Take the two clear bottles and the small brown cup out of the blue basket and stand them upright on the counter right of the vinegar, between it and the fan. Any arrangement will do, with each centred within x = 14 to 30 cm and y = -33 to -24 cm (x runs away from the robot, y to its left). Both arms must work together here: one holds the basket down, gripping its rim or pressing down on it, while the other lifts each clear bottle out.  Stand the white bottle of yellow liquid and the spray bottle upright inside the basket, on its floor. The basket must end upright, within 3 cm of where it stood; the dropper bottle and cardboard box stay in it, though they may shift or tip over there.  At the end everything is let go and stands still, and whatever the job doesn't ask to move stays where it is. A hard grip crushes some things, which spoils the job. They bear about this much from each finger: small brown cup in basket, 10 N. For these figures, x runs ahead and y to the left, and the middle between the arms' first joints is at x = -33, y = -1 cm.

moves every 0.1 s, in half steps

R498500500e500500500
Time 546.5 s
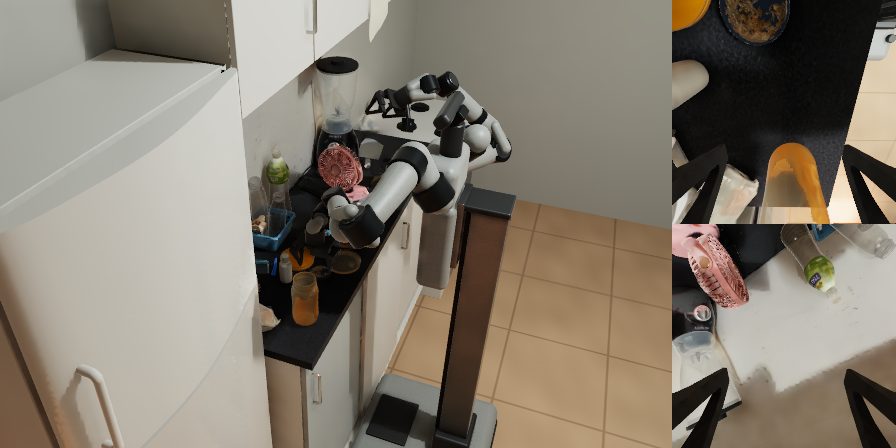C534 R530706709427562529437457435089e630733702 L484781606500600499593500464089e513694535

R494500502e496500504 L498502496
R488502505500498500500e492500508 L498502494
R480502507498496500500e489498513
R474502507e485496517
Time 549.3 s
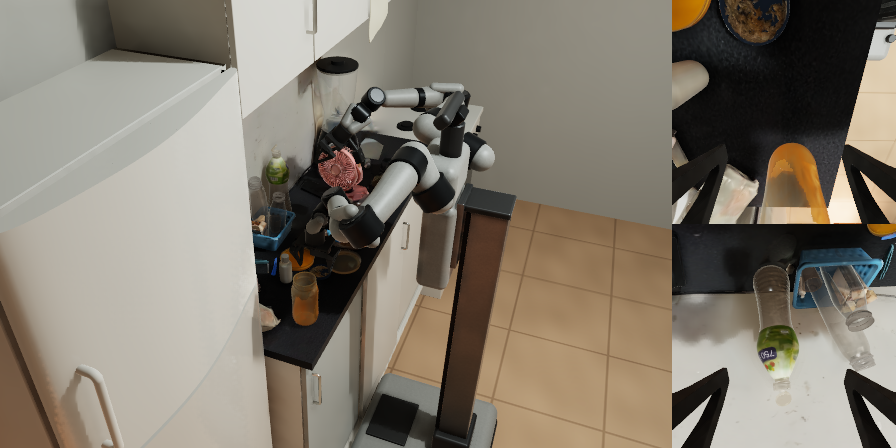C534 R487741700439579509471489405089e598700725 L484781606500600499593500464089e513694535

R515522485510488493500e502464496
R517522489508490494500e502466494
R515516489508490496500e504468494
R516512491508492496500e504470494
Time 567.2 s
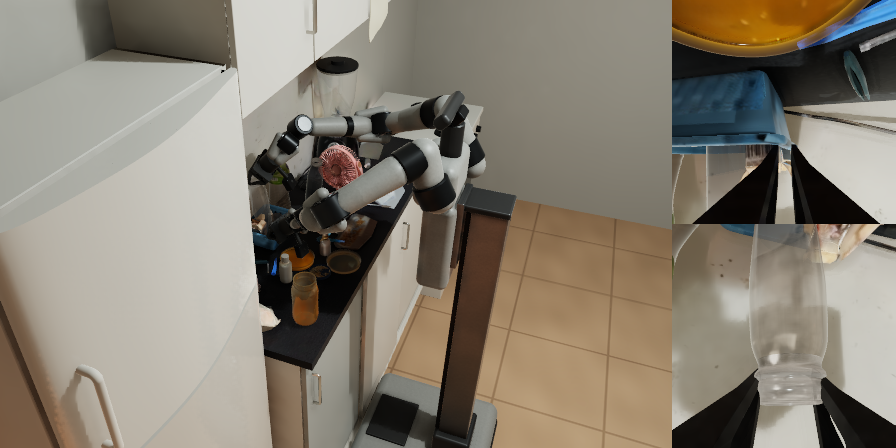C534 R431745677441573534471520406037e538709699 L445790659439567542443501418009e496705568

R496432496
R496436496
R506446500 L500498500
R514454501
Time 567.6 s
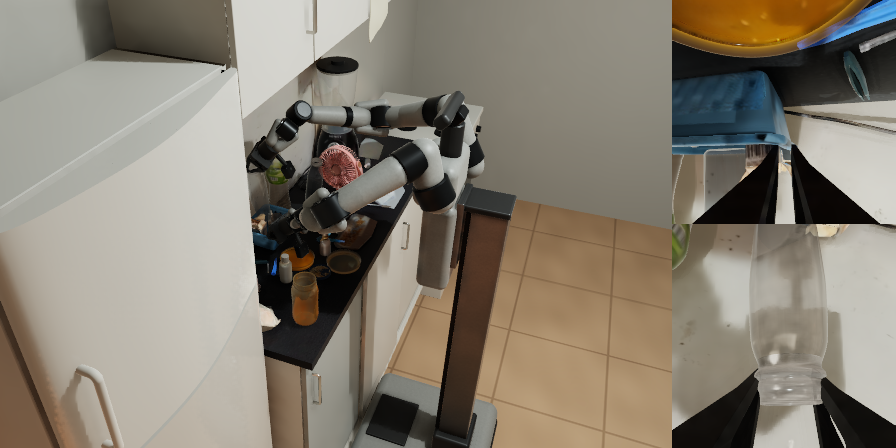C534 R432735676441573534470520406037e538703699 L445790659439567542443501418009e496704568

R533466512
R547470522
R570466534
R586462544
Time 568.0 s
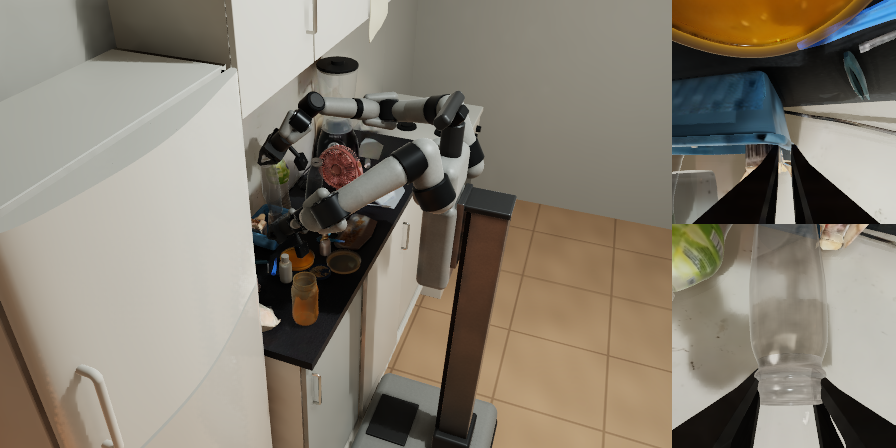C534 R444729678440573533472520406037e546699707 L445790659439567542443501418009e496704568

R595458555e595448561
R598454565500506502500e607436554
R594444571500506504500
R590444573
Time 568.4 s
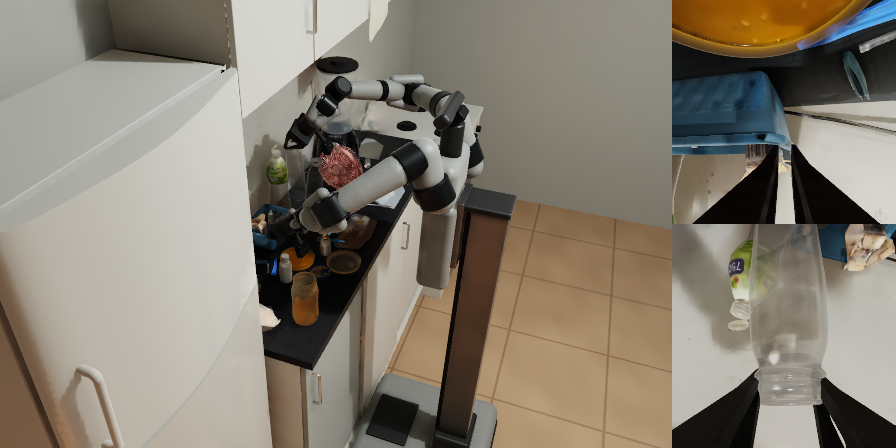C534 R463720690441573534470520407037e565689717 L445790659439567542443501418009e496704568

R563436587
R541430594
R503442600
R475454605498502500500 L500500500
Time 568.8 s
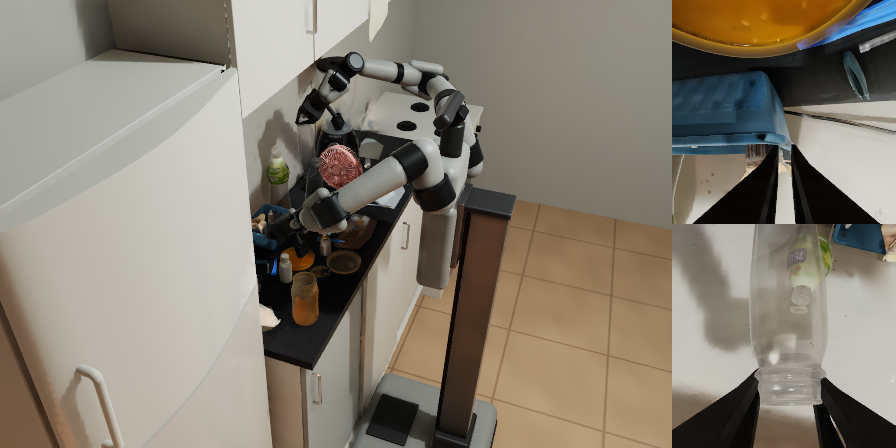C534 R469708709441573535469520407037e575683719 L445790659439567542443501418009e496704568

R453482597
R446506579
R451550565496500500500
R461588560
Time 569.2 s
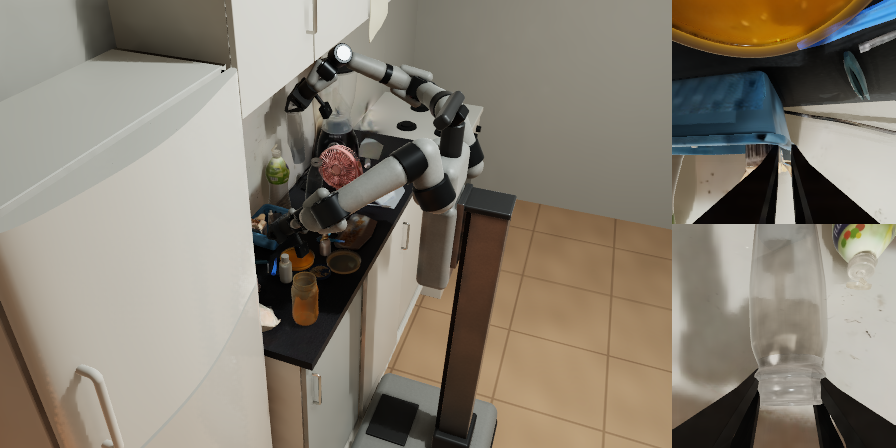C534 R459710727440571537467520408037e568690719 L445790659439567542443501418009e496704568

R476610545494498498500 L500502500
R488614539
R496612530
R497604524
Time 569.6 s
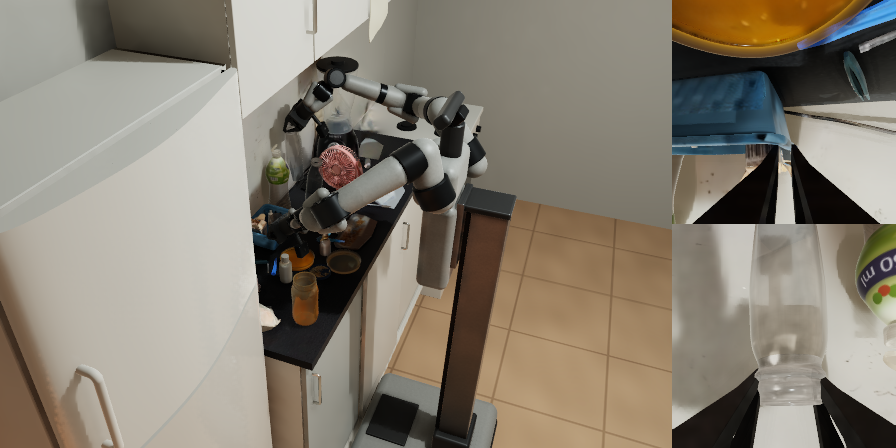C534 R457732736441573535468519407037e566704720 L445790659439567542443501418009e496704568

R501596516
R503592518
R502572508
R500554500
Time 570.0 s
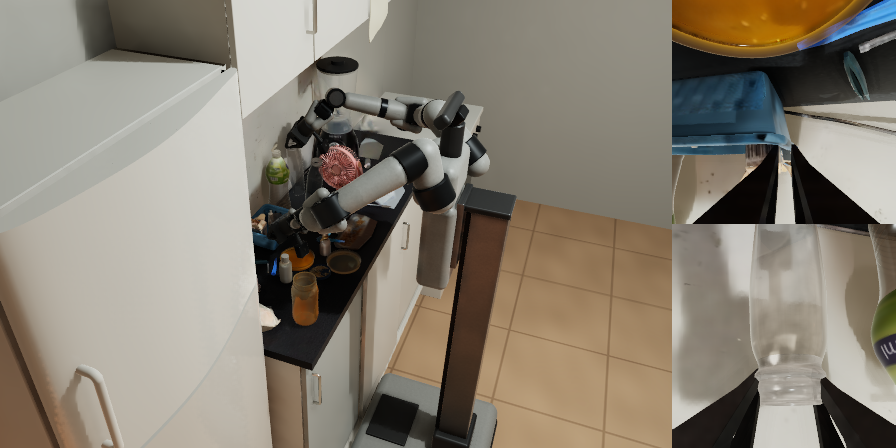C534 R458749739441573535467518407037e569712721 L445790659439567542443501418009e496704568

R498534494
R496518496
R496506494
R496502496
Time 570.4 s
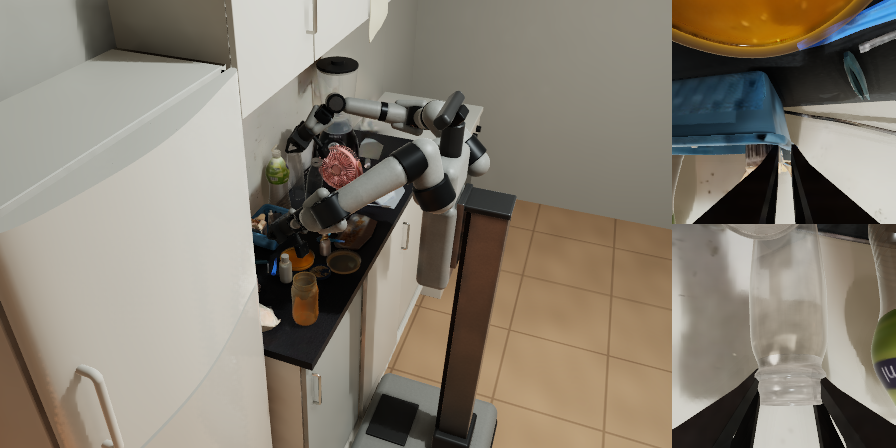C534 R458752739441573535467518407037e569714721 L445790659439567542443501418009e496704568

R496502496
R496500496
R498500496
R498500496
R498502496
R498502496
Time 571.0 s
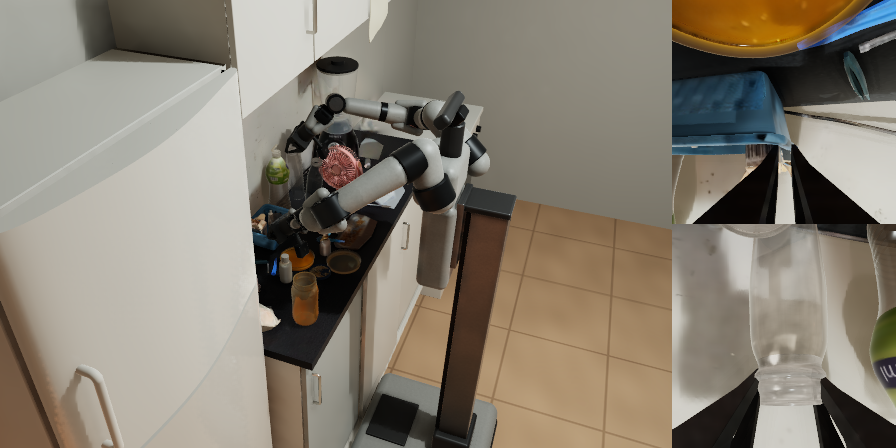C534 R457752739441573535467518407037e569714721 L445790659439567542443501418009e496704568

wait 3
R500502498500502500490 L500484502
L500468502
R500502500500500500514 L502456496
L498448492500498502500
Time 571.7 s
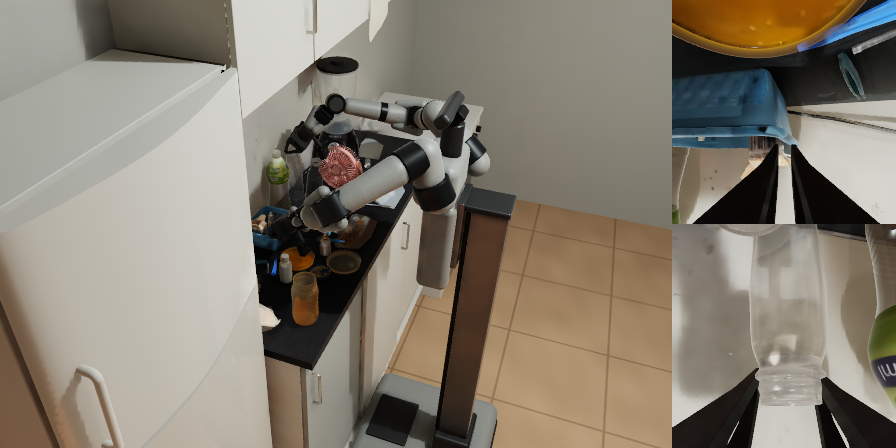C534 R457752739440572534467517407044e569714721 L447787657441569541444501417009e497701566

R502502502500502500505 L509446472498498498510
L524452455496498494510
R500498502500500500507 L538454428491498488523
R500496502500500500509 L545452412489498485519
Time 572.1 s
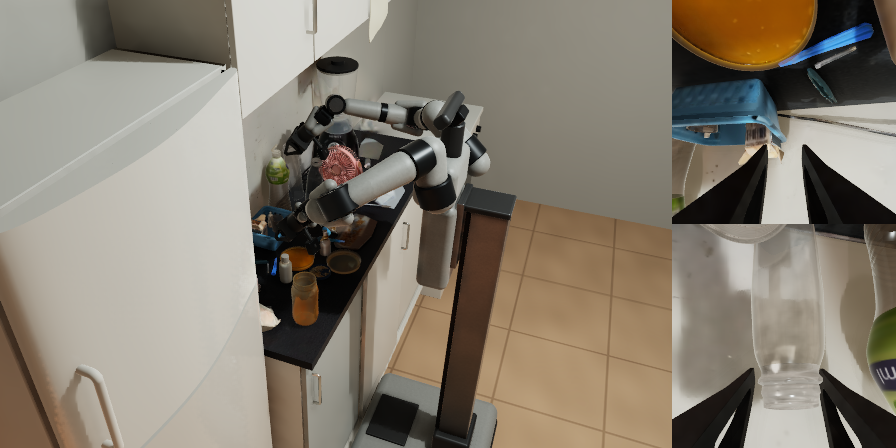C534 R457752738441573534467517407051e569714721 L456781645447576536444500417030e501692557

R500496502500500500517 L545454408489498483527
R502498502500500500512 L541460408489498483518
R514484493500500500507 L532474422493498488518
R523470487 L521486435496498492510
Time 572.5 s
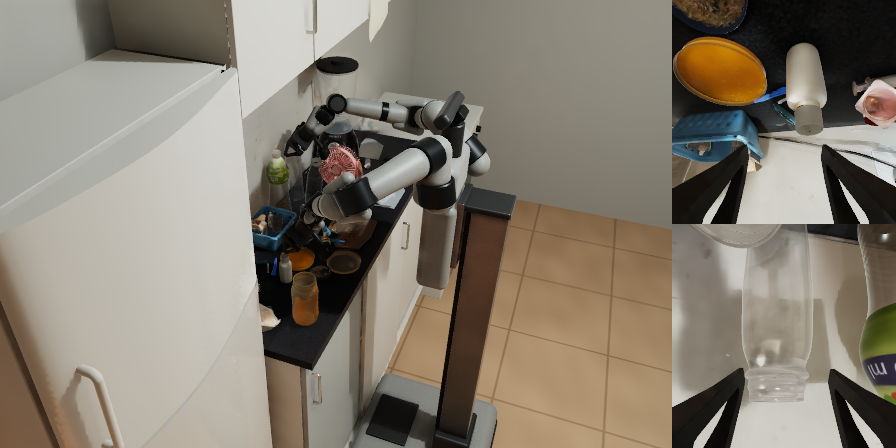C534 R459751736440573533468516407065e571713721 L465778626456585528446500416058e510682547

R531468482500504498500 L510494457498500496508
R533470482500508498500 L507496474
R539486448492522498500 L496488496
R546498421486538497500 L492484506
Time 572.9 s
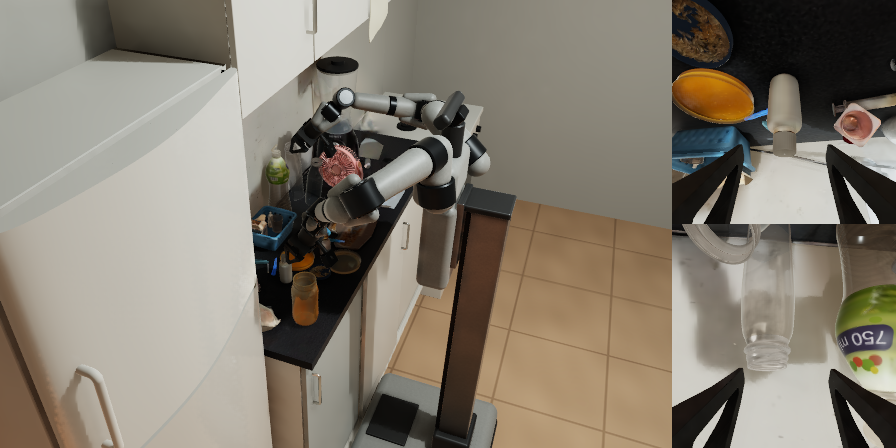C534 R465745728444574537457512411065e575710723 L468780619459587526446500416064e513681543

R545526402478550491500 L491482513
R537546396471560487500 L491482513
R509558403469564488495 L489482513
R485564407469562490495 L491482515
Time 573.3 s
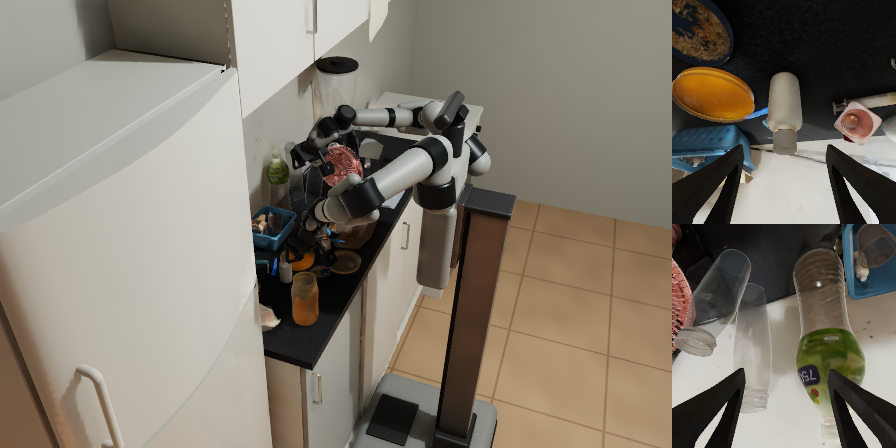C534 R470754708467585541423501436062e571715720 L468780620458587526446500416064e513680543

R464574422468562492495e416550458 L493488510
R453580434469562490500e411526451 L494492506
R437576449474562491500 L494494506
R421566450472562495500 L496494504
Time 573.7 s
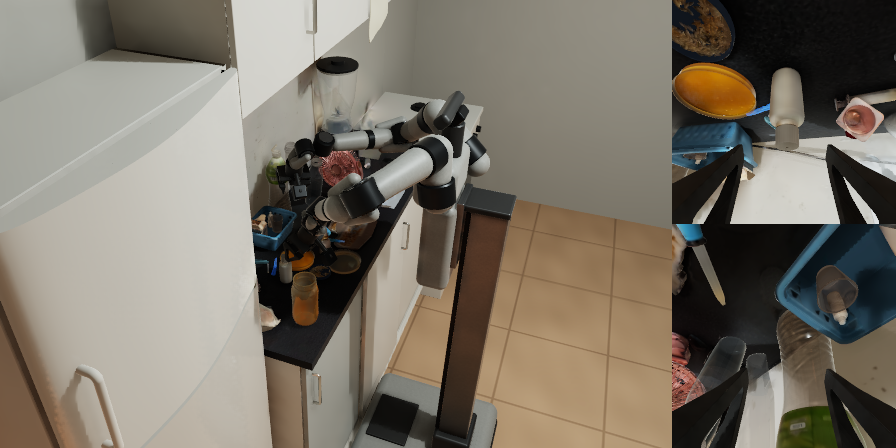C534 R460772697490595530402497478059e554724710 L467779620458587527445500416064e514680543

R429568452476550495500e408514425 L496496502
R440566455482536493500e420502426
R448540465488522499500
R461522474492512502500
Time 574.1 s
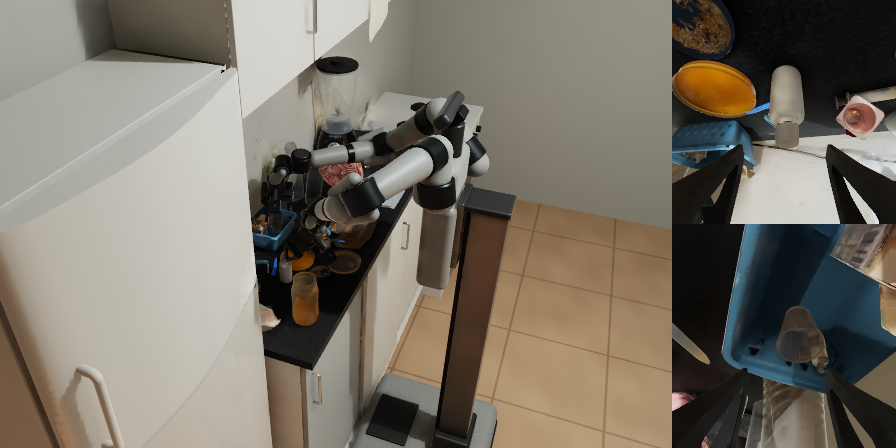C534 R451785690502598520400501502059e540726697 L467779621458586527445500416064e514680543

R475504487496506504500
R490502499e490484495
R496498502e496484500
R496494506
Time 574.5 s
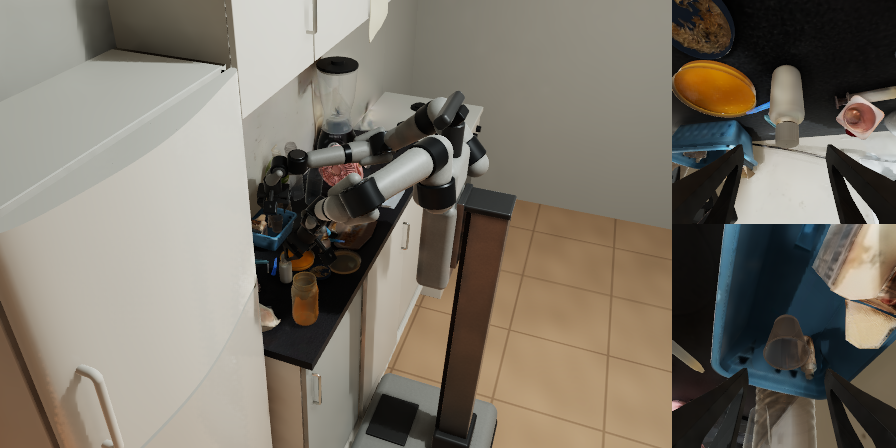C534 R449786689501598519400500504059e538725695 L467779621458586527445500416064e514680543

R496496504
R496498504
hold
hold
hold
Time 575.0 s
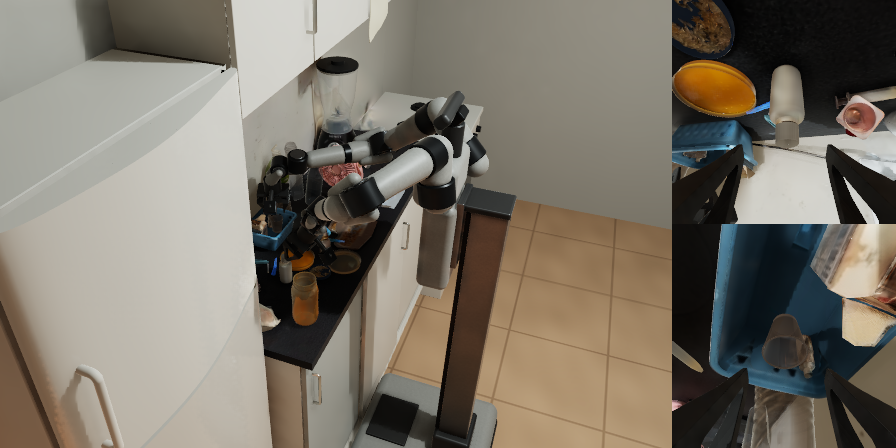C534 R448785689500598519400500504059e538725695 L467779621458586527445500416064e513680544

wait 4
R500512504 L494514502
R500528508502498500500 L488528505500500498500
R503546510 L484544509
R504554506e494496492 L480552507498502496500
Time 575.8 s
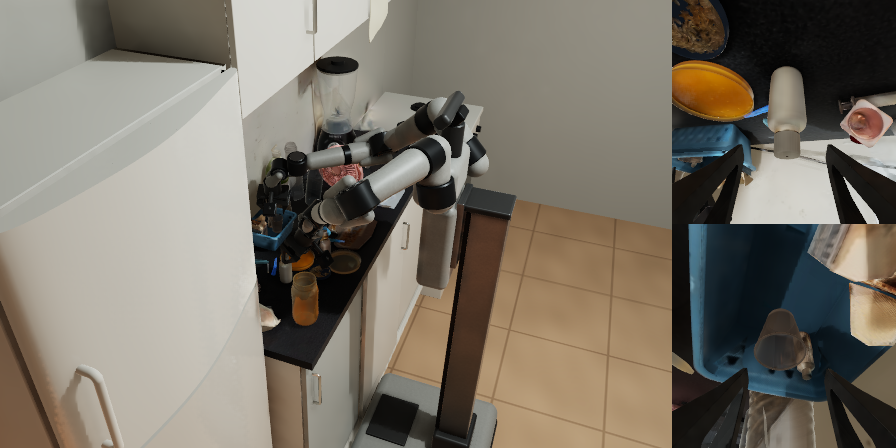C534 R448790692499598520400498505059e538725695 L464783622458586528445501416064e510684546

R506552500e494492492 L481554513
R504536502 L481552515
R494508498498498502481 L487544513
R496502492498496500481 L491536511
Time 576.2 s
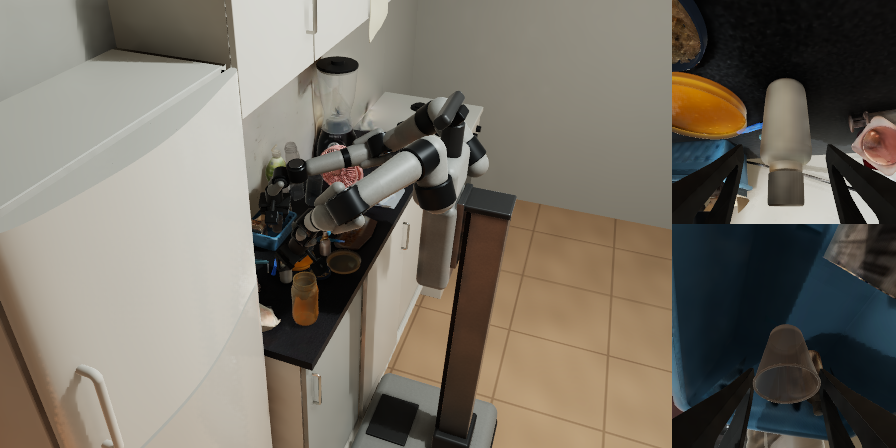C534 R449797693500598520400500504045e537725693 L460792625459587528445501417064e505690550

R500502494498496500491 L496520506500500500467
R500502496e494484498 L500508502500500500467
R500502496e494482496 L500502498500500500481
L502502498500500500494
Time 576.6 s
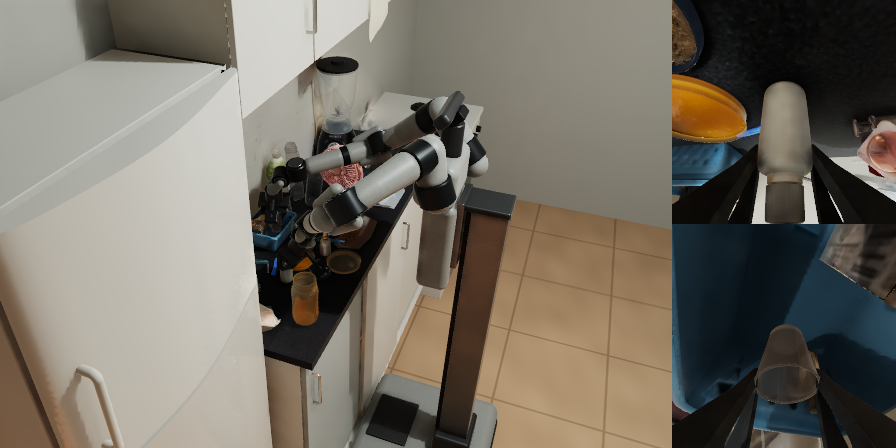C534 R448796693500598520400499503042e536723693 L460794625459587528445501416037e504691551

L502502498500500500494
R502502496 L502504500498502500494
R502502498 L502504500498502500504
L502502498
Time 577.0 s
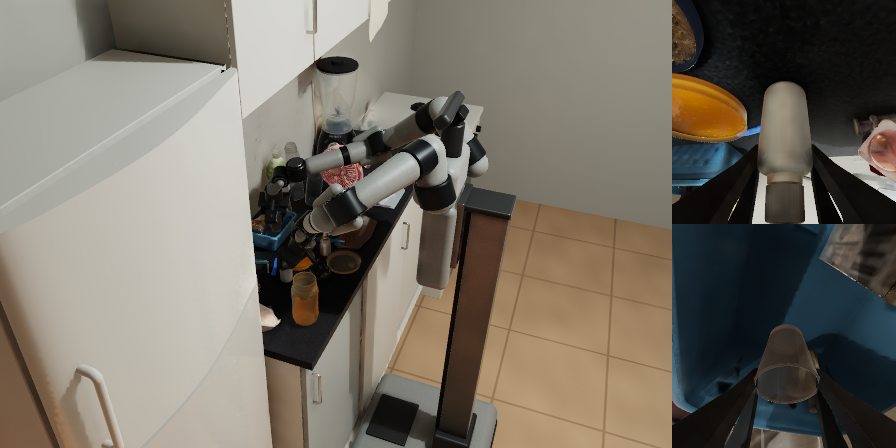C534 R448796693500598520400499503042e536723693 L460793626459587528445501417037e504691551

hold
hold
hold
hold
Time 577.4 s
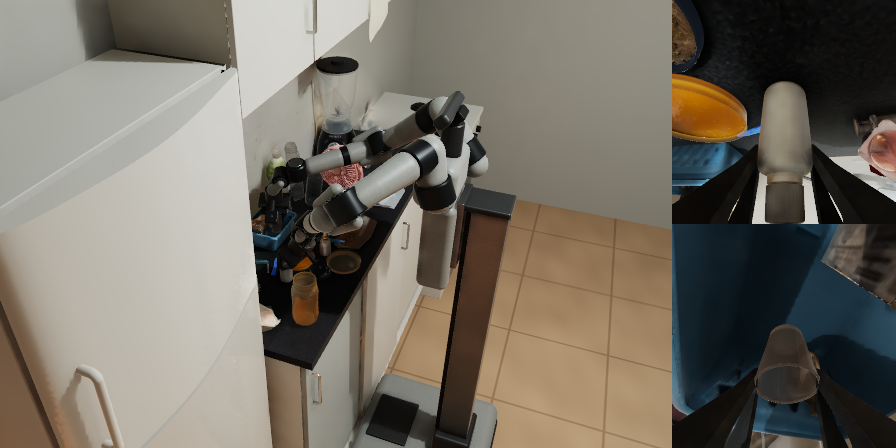C534 R448797693500598519400499503042e536722693 L460794626459587528445501417037e504691551

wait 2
R500480500
R500462500
R498434502
R500416502
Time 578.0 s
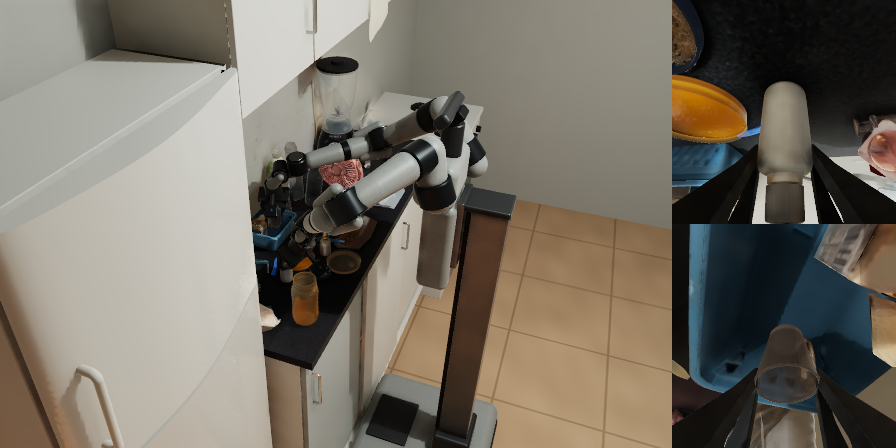C534 R448789692499598519400498502042e537719696 L460794625459587528445501417037e504691551

R502422504e501444514
R506436506e501444510
R530444506 L500480500
R555450509502500500500 L500460500
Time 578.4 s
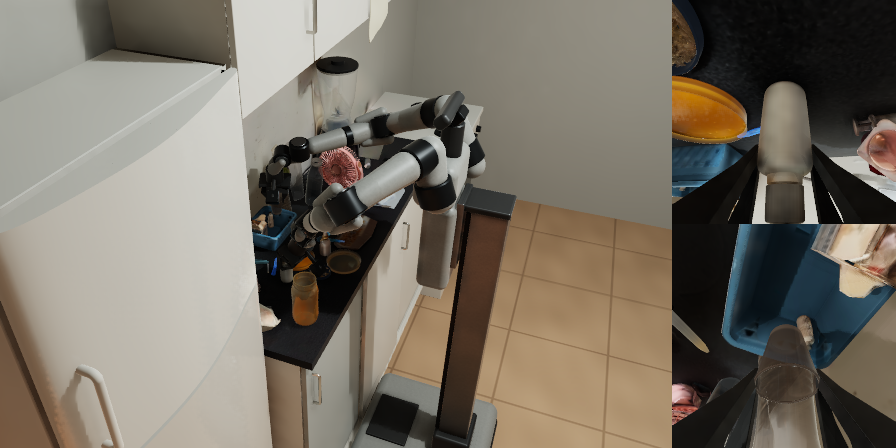C534 R451776691498598519400498501042e541709700 L460792625459587527444500417037e505690551

R589456519502494498500 L499432514
R610460534502494496500e588432568 L500412530
R607478560504494496500e591432557 L498402574504498502500
R588492576504492502500 L501406602
